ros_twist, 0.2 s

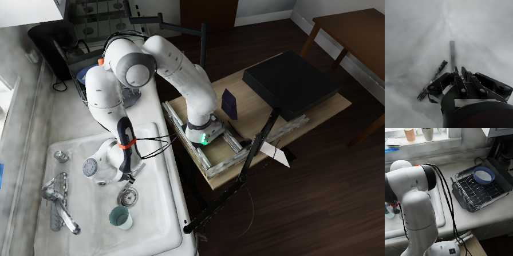R 421 26 -116, -27 -14 -95, -47 88 1, 19. Camera 336 534 922, -28 -49 -82, -87 49 0

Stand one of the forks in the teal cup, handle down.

twist: {linear: {x: -0.007, y: -0.010, z: -0.025}, angular: {x: 0.00, y: 0.06, z: 0.05}}
gripper: {position: 0.020}
